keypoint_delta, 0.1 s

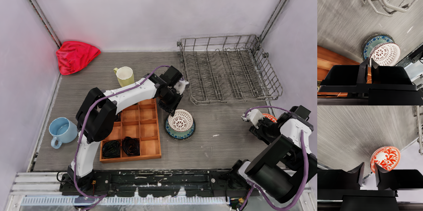R 439 793 305, -13 90 41, 57 -27 77, 32. L 51 786 409, 42 90 8, 70 -27 -67, 4. Camera 855, -1 87 50, 100 2 0

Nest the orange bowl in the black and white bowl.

R500501501501502497506499504 L501500499497501504504499498
